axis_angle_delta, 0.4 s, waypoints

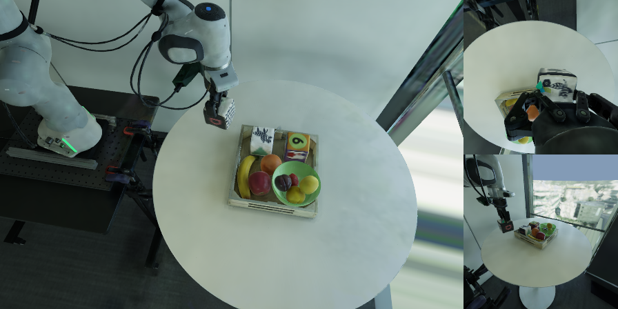R 499 110 161, 3 1 -100, 18 98 1, 70. Camera 638 -479 874, -8 51 -86, 99 17 1

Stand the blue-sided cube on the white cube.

position: 12.2 -1.7 1.6; rotation: -0.10 0.20 0.98 8.5; gripper: 3.0
